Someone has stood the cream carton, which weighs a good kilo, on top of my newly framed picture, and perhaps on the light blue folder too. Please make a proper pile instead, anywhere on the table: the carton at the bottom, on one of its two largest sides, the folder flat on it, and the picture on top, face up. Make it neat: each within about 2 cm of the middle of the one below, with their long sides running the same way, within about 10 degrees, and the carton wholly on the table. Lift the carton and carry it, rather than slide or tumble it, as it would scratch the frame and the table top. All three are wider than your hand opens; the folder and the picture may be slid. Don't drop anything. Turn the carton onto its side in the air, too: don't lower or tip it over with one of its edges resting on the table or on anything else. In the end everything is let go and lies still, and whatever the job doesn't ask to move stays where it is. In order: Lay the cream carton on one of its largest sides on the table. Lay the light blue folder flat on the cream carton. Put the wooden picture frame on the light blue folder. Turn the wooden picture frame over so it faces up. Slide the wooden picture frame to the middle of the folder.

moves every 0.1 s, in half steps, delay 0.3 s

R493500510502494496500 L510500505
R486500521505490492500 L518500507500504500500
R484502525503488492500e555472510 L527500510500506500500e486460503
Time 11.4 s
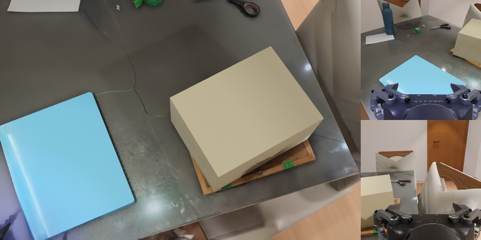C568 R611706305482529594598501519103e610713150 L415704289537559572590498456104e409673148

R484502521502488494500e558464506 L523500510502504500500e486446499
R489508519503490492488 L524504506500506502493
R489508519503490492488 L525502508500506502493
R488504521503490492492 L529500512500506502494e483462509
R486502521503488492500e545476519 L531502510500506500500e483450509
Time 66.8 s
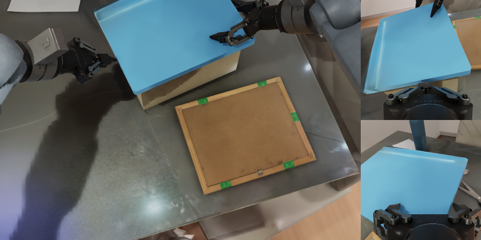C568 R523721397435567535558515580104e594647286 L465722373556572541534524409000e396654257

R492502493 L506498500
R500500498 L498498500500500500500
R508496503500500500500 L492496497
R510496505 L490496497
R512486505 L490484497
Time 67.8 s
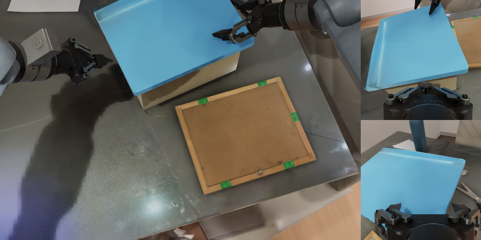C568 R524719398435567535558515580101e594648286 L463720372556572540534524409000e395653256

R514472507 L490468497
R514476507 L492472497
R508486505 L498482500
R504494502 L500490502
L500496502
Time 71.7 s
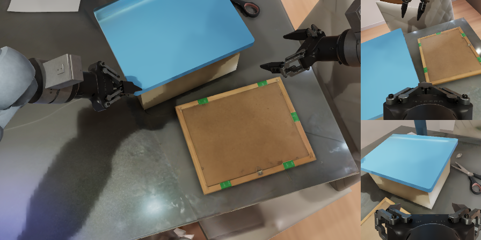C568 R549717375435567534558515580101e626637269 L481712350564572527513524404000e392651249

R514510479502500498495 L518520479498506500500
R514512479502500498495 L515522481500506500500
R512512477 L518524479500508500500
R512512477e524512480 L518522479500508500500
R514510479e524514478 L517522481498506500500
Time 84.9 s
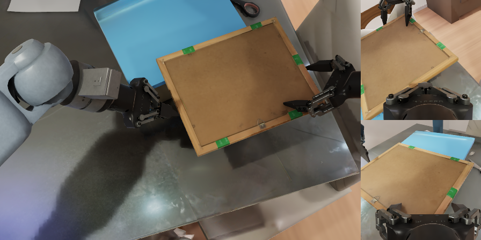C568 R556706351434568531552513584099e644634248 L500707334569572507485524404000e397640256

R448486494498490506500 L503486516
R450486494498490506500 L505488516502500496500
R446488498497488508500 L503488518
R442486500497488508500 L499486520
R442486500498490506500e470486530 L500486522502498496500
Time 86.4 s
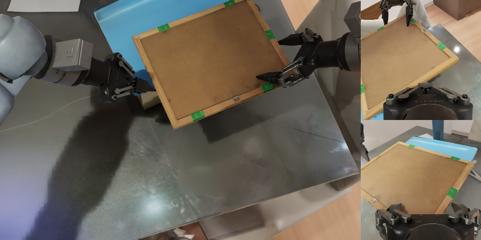C568 R543708366433568529550513586099e630633264 L488707348568572510489524404000e399640259

R438488497497488508500 L502484522
R444486492498488506500 L509482517
R446486492498490506500 L509482519
R442488494498490506500 L507482521502500496500
R438490497498488506500 L504482522
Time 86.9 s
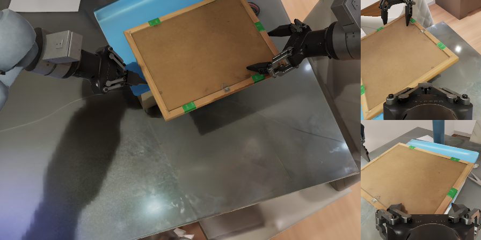C568 R538708371432568528548513587099e624634270 L484708352568572511490524403000e400642261

R438488497495488508500 L504482524504500494500
R440488498497490508500 L506482525504500494500
R438488497498490506500 L504482524
R438488497498488506500 L506482523
R438492497497488508500 L506486525502500494500
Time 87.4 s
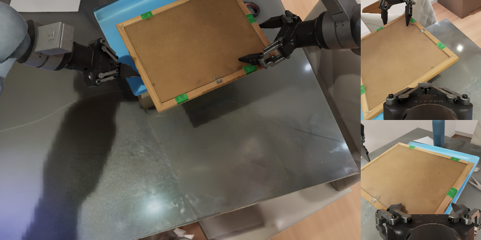C568 R534708376432568527547513587099e618635274 L480708357568572512491524403000e401642263

R440496496497490508500 L508488525502500494500
R438498495498490506500 L508490525502500494500
R438496495498488506500 L508490523504500494500
R443494490498488506500 L513488517504500494500
R449504482498490506500 L519494511502502494500
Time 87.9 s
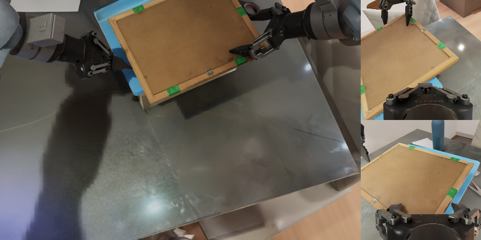C568 R530709382431568526546513588099e611638278 L475709362568572512492524403000e403643265

R454514477496490506500 L525504510502502494500
R454522475496490506500 L525510508502502494500
R454514475498490506500 L524504506504502494500
R454512473498490506500 L526500506504502496500
R454510475498490506500 L526500506504502496500
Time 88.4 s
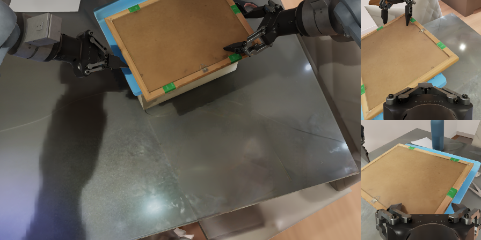C568 R527713385431568526546513588099e606641281 L473713364568572513493524403000e405644267

R458512477498490506500 L524504504
R463512479498492504500 L520506501
R473504484498494504500 L514506499500502498500
R483500489498496502507 L506504498
R490500493500498500500 L502506498498500500500
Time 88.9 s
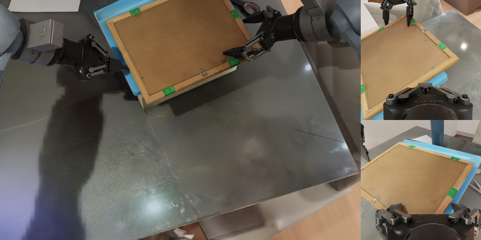C568 R527717385431568526546513588099e605643282 L473717365568572514493525403000e405646267

R490500493 L502504498
R496498496e502510500 L496502496
R504496500 L490502493
R508494503 L488500493
R510484505 L488490493e495486492
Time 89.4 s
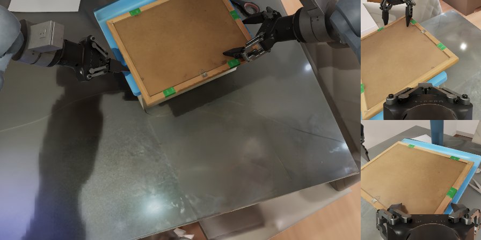C568 R528718385431568526546512588098e605644282 L473718365568572513493525403000e405646267

R506474504 L490478493e495480492
R504476504 L492480495
R506478504 L492484493
R506476502 L493482491
R508470505 L490476493
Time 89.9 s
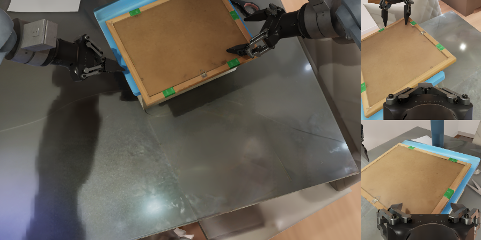C568 R529715386431567525545513588097e606644282 L471715364569572513493525403000e404644266

R510470505 L490474493
R508474503 L490478495
R504486502 L496486498
R502496500 L500496498
hold
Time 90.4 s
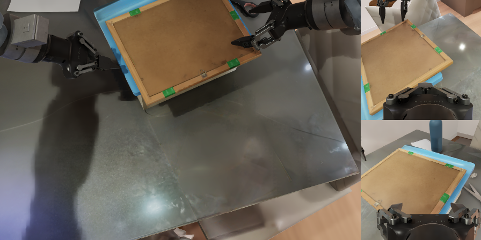C568 R531709387430567525545513589097e605642281 L469710362568572513493524403000e403642265

hold
hold
hold
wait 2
R494490504508502495500 L498498500
R489480509517500491500 L496498500
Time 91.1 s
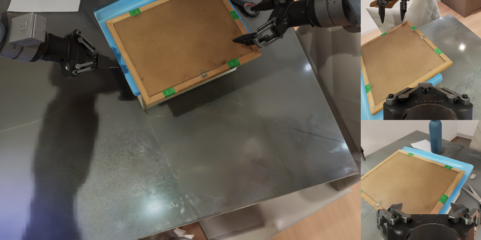C568 R532708387430567525545513589097e606641281 L469709362569572513493524403000e403642264

R483474507521498491500 L496498500
R484474505521498491506 L494498500
R482474497521498491500 L494498500
R480470497523498492500 L496498500
R484480493514498495500 L496498502
R485482487514498495506 L496498502
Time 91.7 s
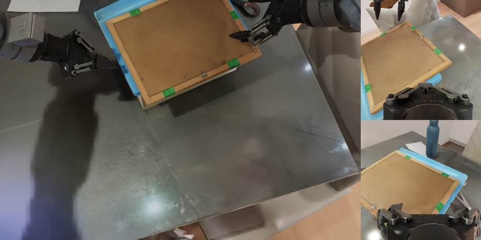C568 R530704389436568536545496589095e609636279 L468709362569572513493524403000e402642264

R487482485521498491500 L496498502
R482480477523496492500 L496498500e502488500
R483486479514498495500 L496498500e502486500
R488492477515498493505 L496502500
R490492477519498491500 L498502500
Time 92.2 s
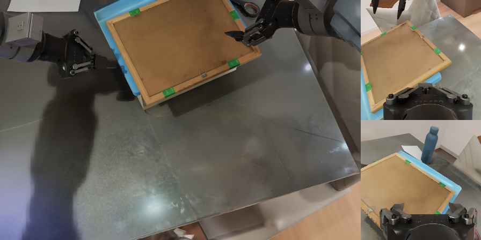C568 R527698387440565547543477587090e615631275 L467708362569571513493524403000e402641264

R484492469521498491500e530502480 L498500500
R488494475515498493500e525506486
R486496471514498495506 L496500500
R490496473521500493500 L494500500
R487500465521498491500 L494500500
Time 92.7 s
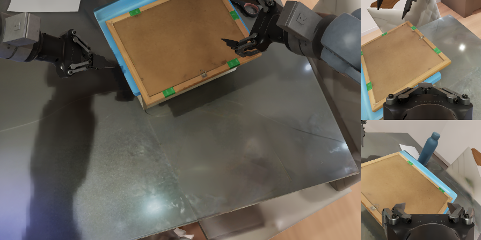C568 R525696382445562556540460583085e620628270 L467708362569571513493524403000e402640263

R488500471515496493500 L496500500
R490500473514498495505 L494500500
R494500475519500493500 L494500500
R488506467519498491500 L492500499
R492502473515498493500 L494500498e502488498
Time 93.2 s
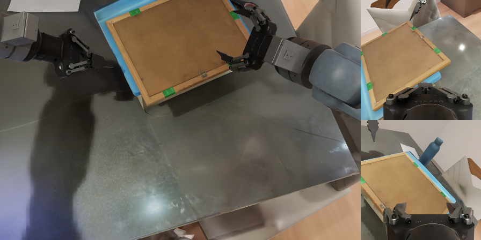C568 R522696376448556565536445576081e624628267 L466707361569572513493524403000e402640263

R494504475515498493505 L494500500e502486498
R494504475521498491500 L494502500
R490510467521498491500e510518499 L498500500
R494512473514498495500e508516499 L496500500
R492510475514498495506 L496500500
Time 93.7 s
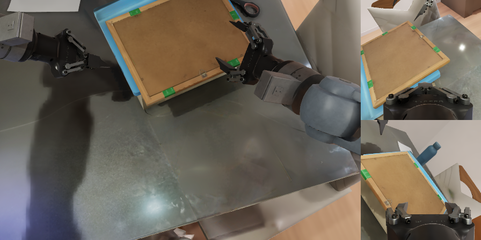C568 R521696371451548573531431565074e626629266 L465707361569571513493524403000e402638263

R494508477519500493500 L494500498
R490516469519498491500 L494500498
R492514473515498493500 L494500498
R492514477514498495507 L494502498
R491516479519498493500 L492500499
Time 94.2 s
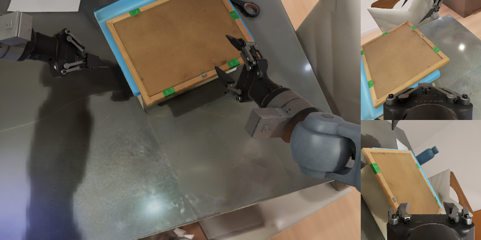C568 R520699365454538580525419553069e627632266 L464706361569571513493524403000e402638263

R492524473519498491500 L492500499e502488500
R494516477515500493500 L494500500e502486500
R493518481515500493500e481504517 L494502500
R491518483519498493500e474504520 L496500500
R493524481517498491500 L496500500
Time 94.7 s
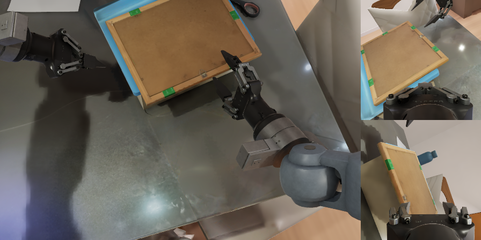C568 R519703360456528585518410539067e625635269 L462706361569571513493524403000e402637262

R497520486515498493500 L496500500
R495516488514498495500 L494500500
R497516492514500495500 L494500500
R496516494512500495500e468502520 L494500500
R498514496510500495500e466494520 L494500498
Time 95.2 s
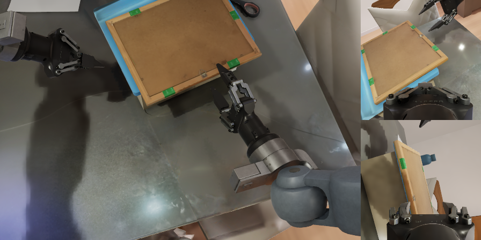C568 R517708356456518588511404526067e620638273 L462706361569572513493524403000e402636262

R498508498510500495500 L496500498
R502508498510500497500 L496502498e504488500
R498508498508500499500 L498502498e504488500
R500506500506500498500e473492514 L498502500
R498504500508500499500e467486516
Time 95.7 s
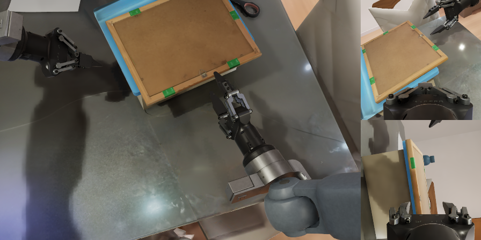C568 R517711355456511589507401516067e615641277 L461705360569571513493524403000e402636262

R498504500508500497500
R500508500506500496500 L500502500
R502506500508500497500 L498502500
R500506500508500499500e475500510
R500508500508500499500e471500512 L498502498
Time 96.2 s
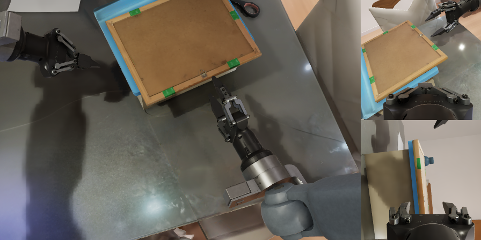C568 R516714354456507590504401510067e609641280 L460705360569571513493524403000e402635262

R498504500508498497500 L498500498
R500506502508500497500 Le504488500
R500506500508500497500 L498500500e504486500
R498504500 L498498500
hold
